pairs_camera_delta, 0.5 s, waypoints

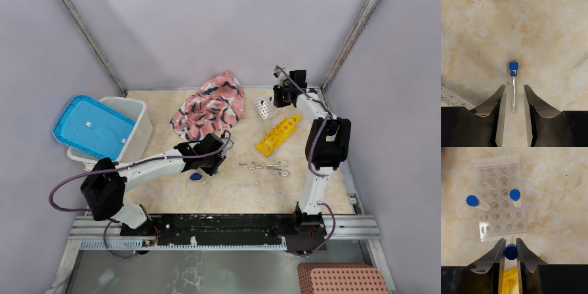R 273 -217 964, -22 -26 94, 94 -31 13, 11. L -28 89 852, 39 12 91, 70 60 -38, 20. Camera 859, -3 -48 -87

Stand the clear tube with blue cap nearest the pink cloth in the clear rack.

R: position x=+4 y=-16 z=+0 rotation rx=+2.1 ry=+0.8 rz=+0.8 grip=-11 | L: grip=+1
